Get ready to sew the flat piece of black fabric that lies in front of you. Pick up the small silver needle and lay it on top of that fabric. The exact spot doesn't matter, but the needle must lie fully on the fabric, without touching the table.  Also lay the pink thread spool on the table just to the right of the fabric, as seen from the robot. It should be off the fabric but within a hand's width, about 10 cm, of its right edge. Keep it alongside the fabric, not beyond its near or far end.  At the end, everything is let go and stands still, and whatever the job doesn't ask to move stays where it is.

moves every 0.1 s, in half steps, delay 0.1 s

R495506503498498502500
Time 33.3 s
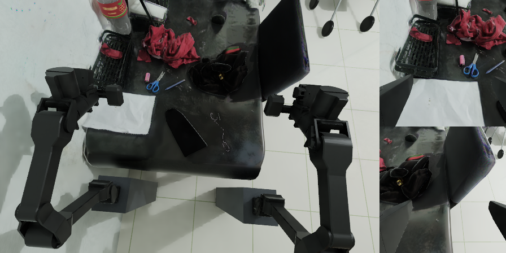C573 R587643322508561579599500490086 L431645335506563577600500492087

R485522515489496502500
R467542530479492504500
R451560539468488506500
R436580544460486506500
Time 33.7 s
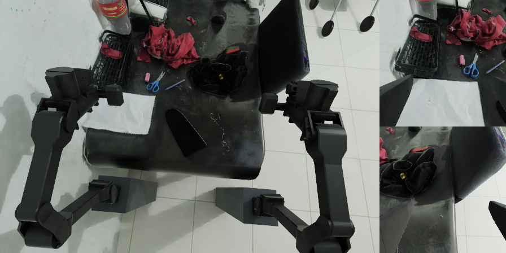C573 R582649326503569572600501494086 L431645335506563577600500492087

R422596544454486505500
R411610537451484502500
R403618526449482502500
R401624515447482498500
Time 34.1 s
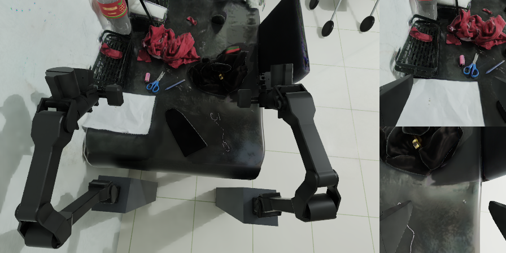C573 R566669334495588547600504504086 L431645335506563577600500492087

R405622504450484494500
R412616491453486491500
R422604480457488491500
R437588477465490491500
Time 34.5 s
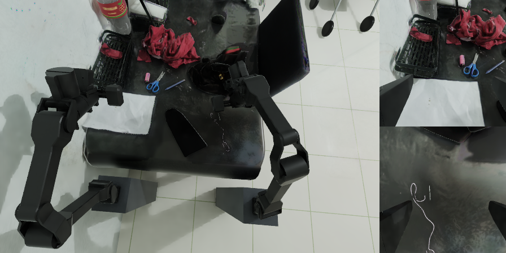C573 R548693333496599513599502514086 L431645335506563577600500492087

R455566479475492493500
R474538487485496495500
R491514496495498497500
hold
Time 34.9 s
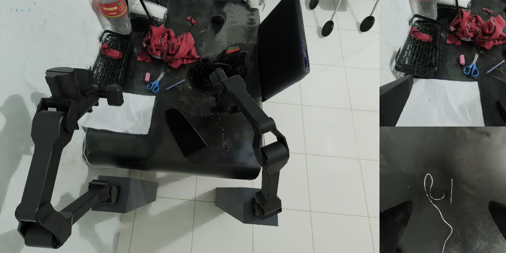C573 R540705329500600497598500519086 L431645335506563577600500492087

hold
hold
hold
R500504502500500500460
R501506504500500500460
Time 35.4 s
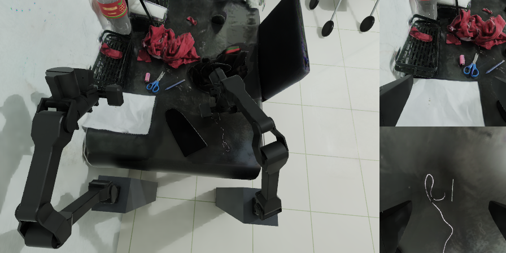C573 R540705330500600497598500519079 L431645335506563577600500492087

R503508505500500500460
R501508506500500500467
R501508504500500500489
R503508505500500500495
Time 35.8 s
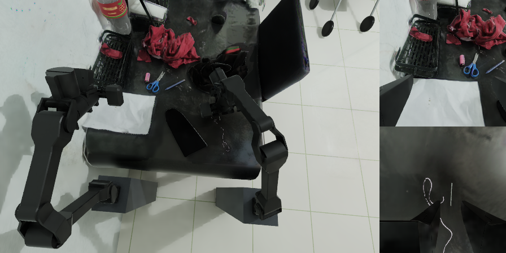C573 R540706331500600498598500518017 L431645335506563577600500492087

R501508504500500502505
R501508504
R501510504
R503510507
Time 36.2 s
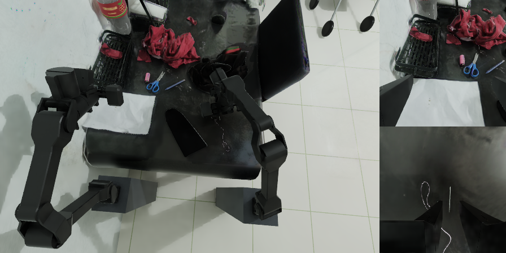C573 R541708331500600498598500518018 L431645335506563577600500492087

R501508506
R501508504
R501508504
R501508504
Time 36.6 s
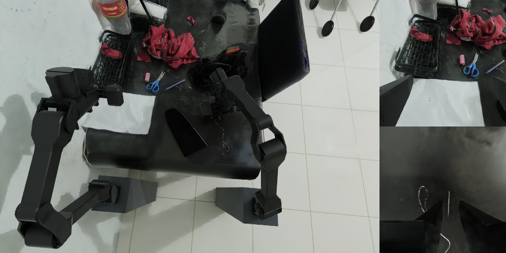C573 R541709332500600498598501518018 L431645335506563577600500492087

R501508504
R500510502
R500510500
R500512498
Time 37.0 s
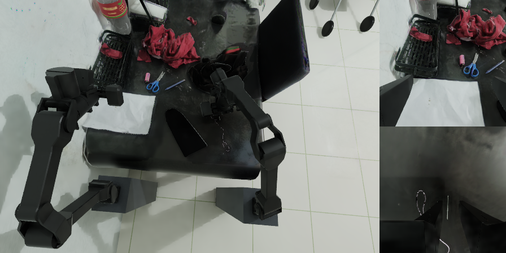C573 R541711333500600498598501518018 L431645335506563577600500492087

R500512498
R500512500
R500510500
R500510500
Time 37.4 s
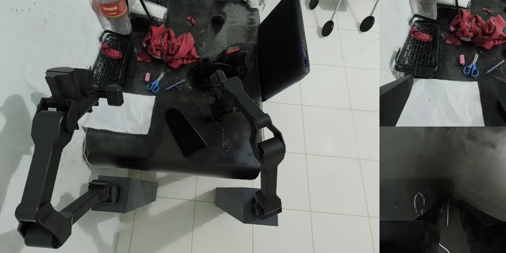C573 R541713333500600498598501518018 L431645335506563577600500492087

R500508498
R500500500
hold
hold
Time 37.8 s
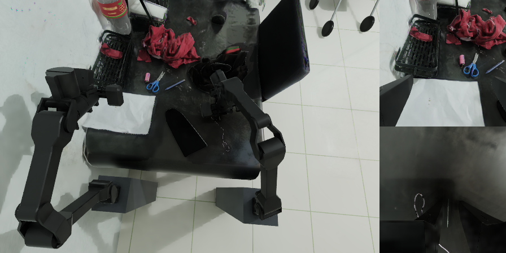C573 R541713333500600498598501518018 L431645335506563577600500492087

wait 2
R500504500
R498506500
R500508498500500500495
R500504500502500500495
R500504498500500500493
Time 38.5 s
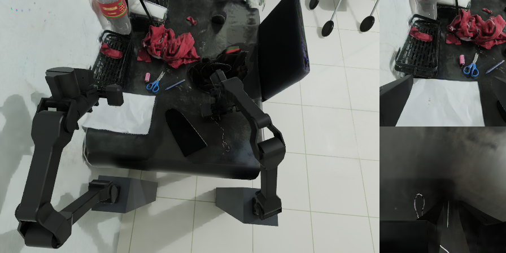C573 R541713333500600498598501518014 L431645335506563577600500492087

R502500498500502500495
R500502498500500500495
R503504496498500500496
R504498501
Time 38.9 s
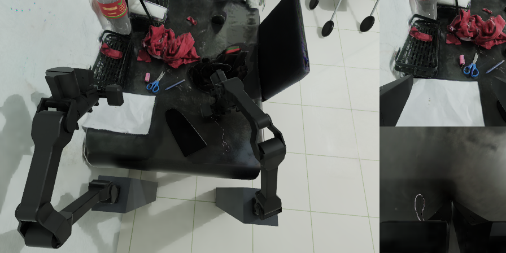C573 R541713333499600499598501519001 L431645335506563577600500492087

hold
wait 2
R498488498500500500506
R496474497
R485456495
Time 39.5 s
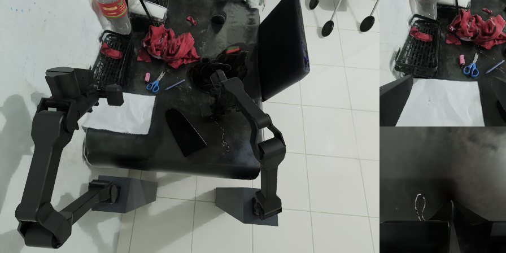C573 R541712333499600498598501519000 L431645335506563577600500492087

R473446491
R481464494
R493486496
hold
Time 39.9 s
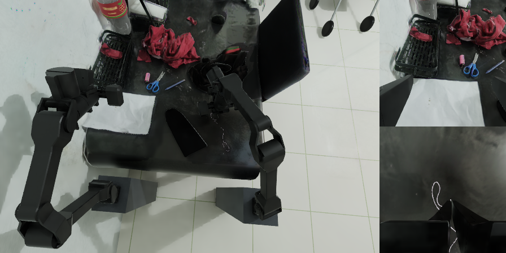C573 R537705332499600498598501519000 L431645335506563577600500492087

hold
hold
hold
hold
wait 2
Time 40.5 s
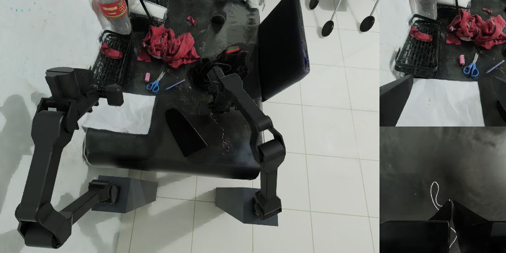C573 R538705332499600498598501519000 L431645335506563577600500492087

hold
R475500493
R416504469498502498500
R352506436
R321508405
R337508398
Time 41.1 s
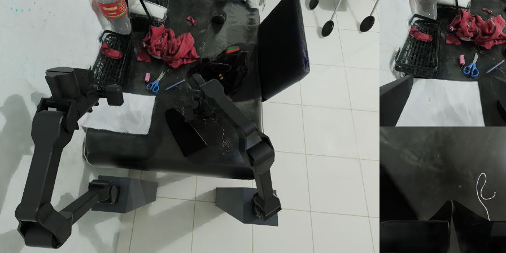C573 R518705323501600498598500518000 L431645335506563577600500492087

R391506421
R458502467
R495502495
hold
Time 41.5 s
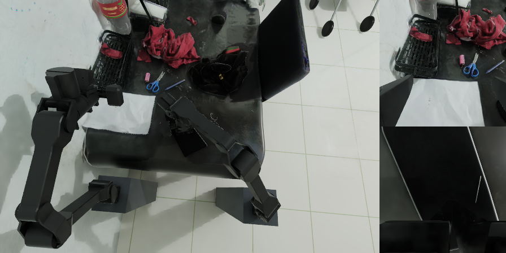C573 R500706310501600498598499518000 L431645335506563577600500492087

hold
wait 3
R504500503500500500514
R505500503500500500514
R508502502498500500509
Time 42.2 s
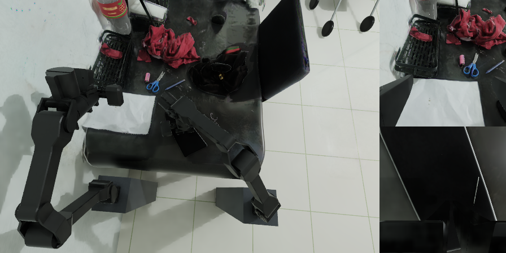C573 R500707311501600498598499518010 L431645335506563577600500492087

R509502504
R510502502500502500500
R510502502
R509502504
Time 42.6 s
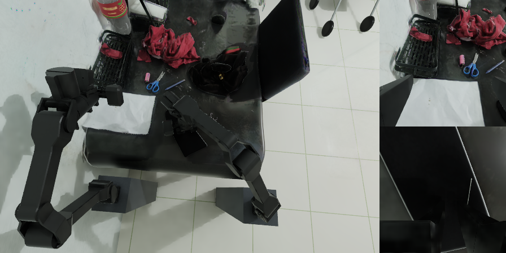C573 R502707311501600497598499517014 L431645335506563577600500492087

R508502502
R507502504
R506502501500502500500
R506500501
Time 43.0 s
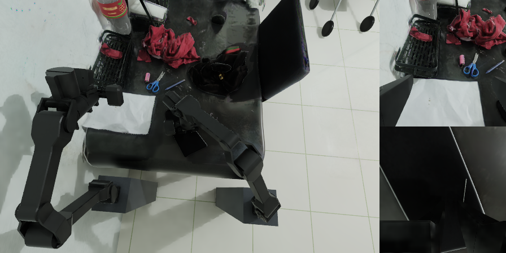C573 R504707312501600497599499517014 L431645335506563577600500492087

R508500502
R509500504
R509502504500502498500
R509502504
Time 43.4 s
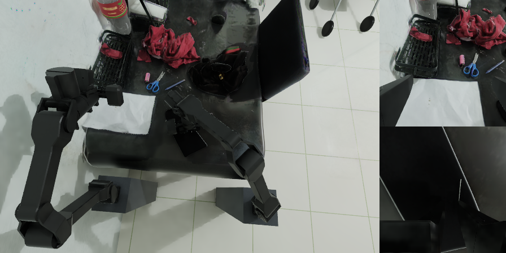C573 R505707312501600498599499516014 L431645335506563577600500492087

R507500504
R510502502
R510502502500502500500
R510502502
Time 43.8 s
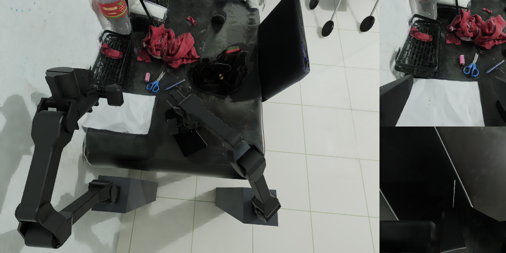C573 R507708313502600498599499515014 L431645335506563577600500492087

R506500501
R502504500
R502508500
R502510500
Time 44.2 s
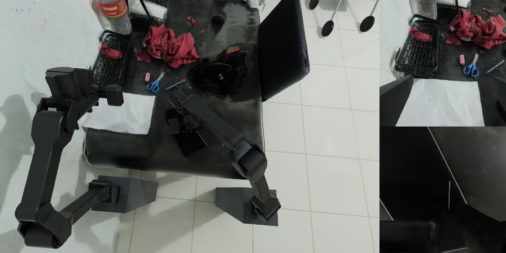C573 R508708313502600498599499514014 L431645335506563577600500492087

R500510500
R500510500
R500512500
R502510500
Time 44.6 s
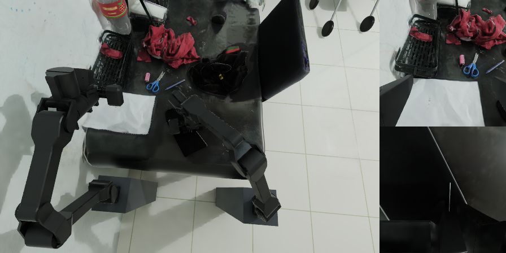C573 R508710313502600498599499514014 L431645335506563577600500492087

R500508500
R500510500
R500512500
R500512498
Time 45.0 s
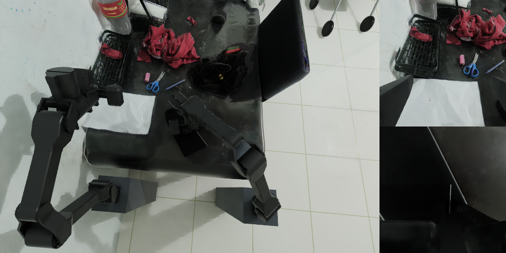C573 R508711313502600498599499514014 L431645335506563577600500492087

R500500500
R500500500
hold
hold
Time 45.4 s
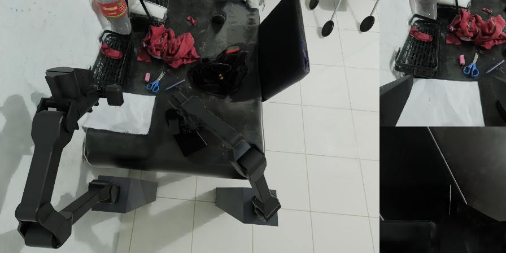C573 R508711313502600498599499514014 L431645335506563577600500492087

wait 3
R502504500500500500495
R500502500500500500495
R500502500500500500495
R500502500500500500495
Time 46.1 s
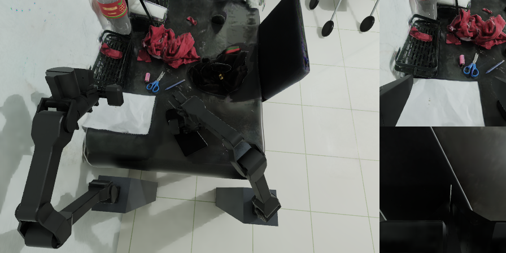C573 R508711313501600498599499515004 L431645335506563577600500492087

R502502498500500500495
hold
hold
hold
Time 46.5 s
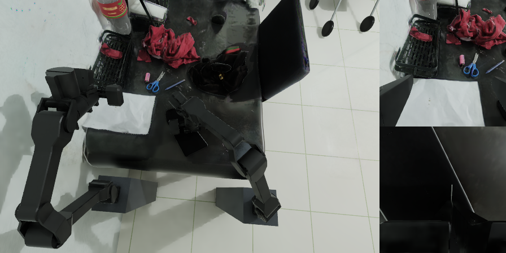C573 R508711313501600499599500515000 L431645335506563577600500492087

R500494498498500500506
R498484498
R489478494
R482476490
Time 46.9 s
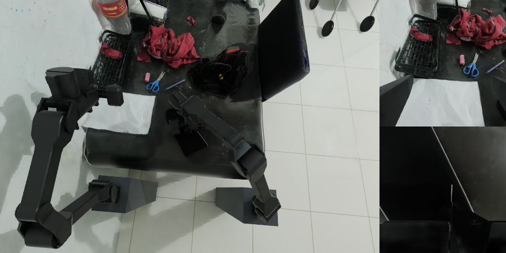C573 R508710313502600498599499515000 L431645335506563577600500492087

R485484493
R494494499
R500496502
hold
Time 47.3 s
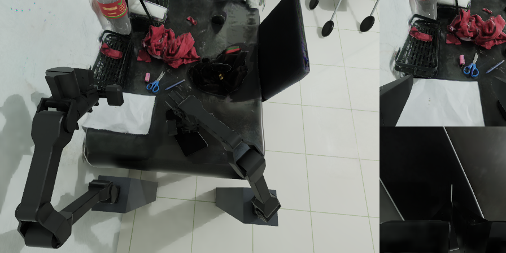C573 R506708312502600498599499515000 L431645335506563577600500492087

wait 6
R489504494
R480506490
R480506488
R484508489
R485512491
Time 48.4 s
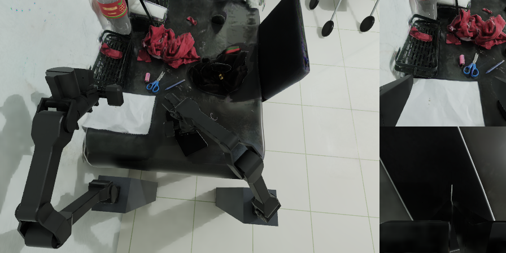C573 R503708310501600498599499515000 L431645335506563577600500492087

R489512494
R496512497
R500504500500500500516
R500502498500500498516
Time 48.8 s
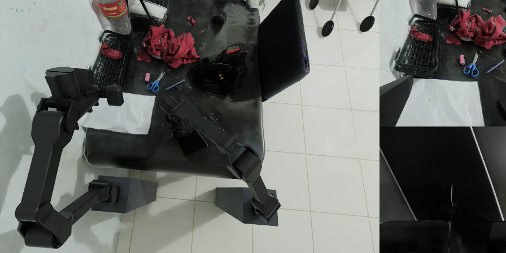C573 R501710309501600498599499515002 L431645335506563577600500492087

R500502498500500498510
hold
hold
hold
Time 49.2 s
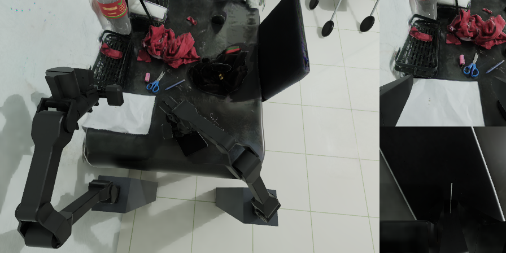C573 R501710309502600498599498515016 L431645335506563577600500492087

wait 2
R504474501506502501500
R510448500510504502500
R541426500512504502500
R572420498514502501500
R592424498514504501500
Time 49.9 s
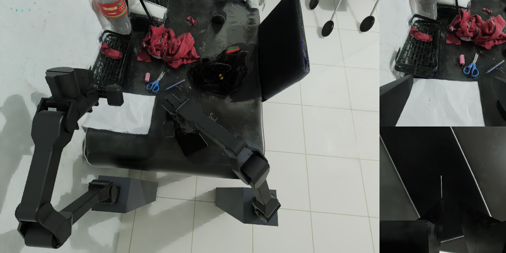C573 R506700309501600505599499512016 L431645335506563577600500492087

R595428496514504501500
R596428499514504501500
R596428499516502501500
R595428496514502501500
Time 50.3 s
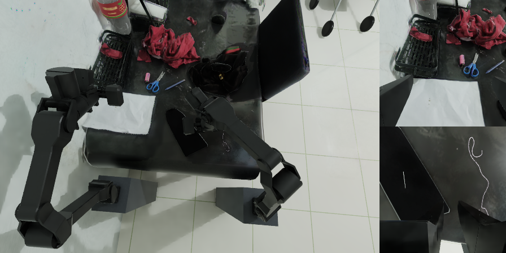C573 R525685309500599515600499510016 L431645335506563577600500492087

R596428497514504501500
R596428497516504501500
R596428497516504501500
R595428496514502501500
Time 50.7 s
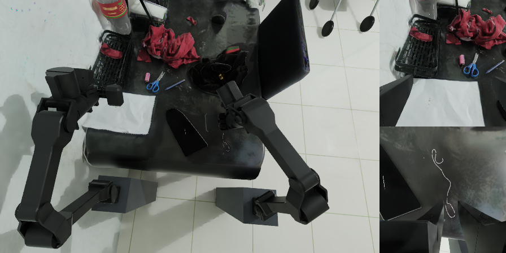C573 R544670309499597525600499507016 L431645335506563577600500492087

R596428497514502501500
R595428496514504501500
R595428496516504501500
R580438498514502503500
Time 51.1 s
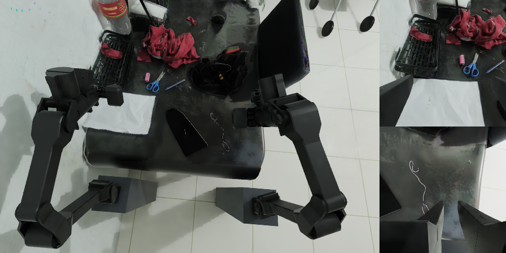C573 R563656309499594535600499504016 L431645335506563577600500492087

R566450499512502502500
R531474498
R509490498
hold
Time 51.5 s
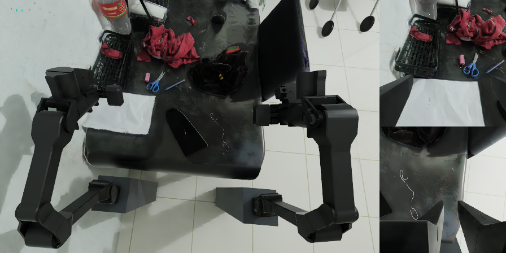C573 R574648309499591541600500503016 L431645335506563577600500492087

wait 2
L501502504
L505504515496500499500
L508510532490500500500
L515518548486502499500
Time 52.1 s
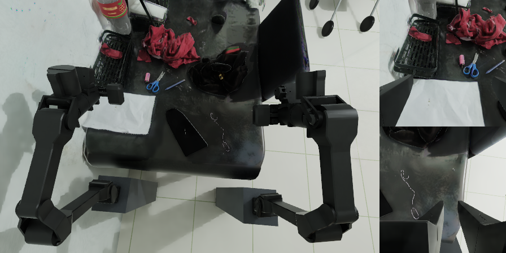C573 R574647309498591541600500503016 L432646337507564576600500492087

L520528561484502501500
L524538572480502500500
L529550579477502502500
L532564584475502501500
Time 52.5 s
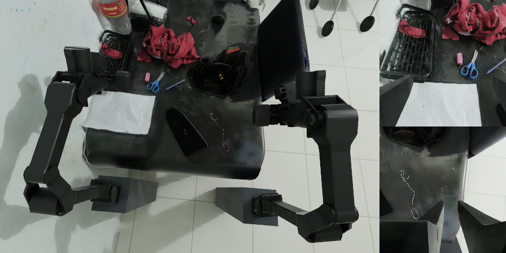C573 R574647309498591541600500503016 L436652350508574567599499490087

L536578585473502501500
L537588581473500503500
L538598575475500503500
L538604567477502504500
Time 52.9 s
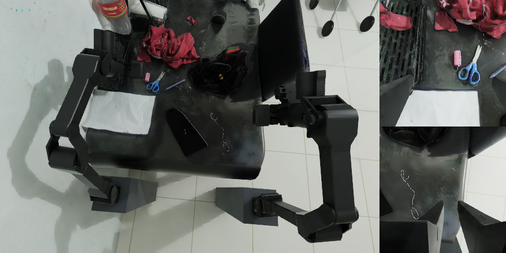C573 R574647309498591541600500503016 L443669366507585552599498489087

L536606556477502504500
L532602545479502504500
L528592534481500502500
L522580525485500503500
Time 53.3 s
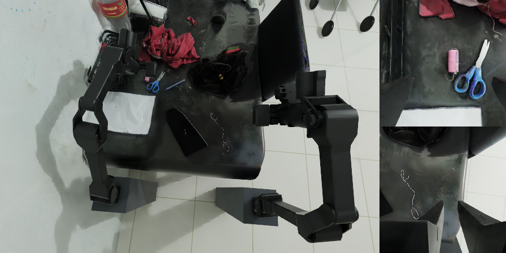C573 R574647309498591541600500503016 L450690376506592538599499488087

L515560515489500502500
L511536508494500501500
L503514505
hold
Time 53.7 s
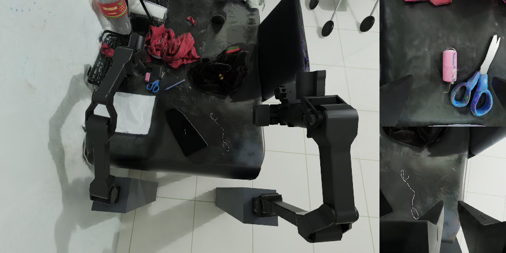C573 R574647309498591541600500503016 L453701379504595532599499488087

hold
hold
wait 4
L502504500500500500460
L502506502500502500460
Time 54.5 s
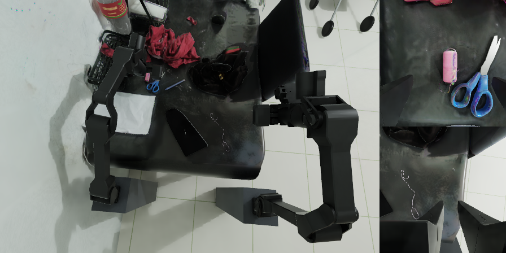C573 R574647309498591541600500503016 L453701379504595532599499488079

L499508504500502502467
L501510504500500500489
L501508504500500500509
L501508504
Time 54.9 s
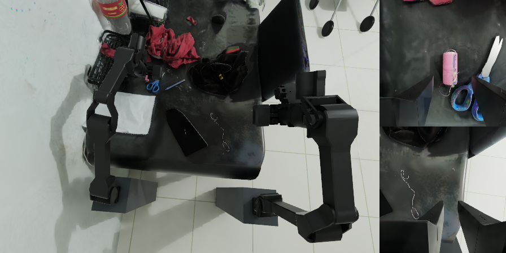C573 R574647309498591541600500503016 L453703380504595531599500488041

L499508506
L501508504
L501508504
L501508504
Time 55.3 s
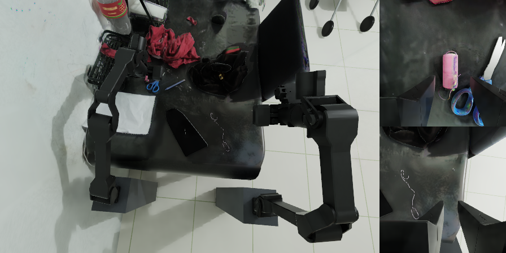C573 R574647309498591541600500503016 L453704380504595531599500488038

L502508502
L501506504
L499508504
L501508504
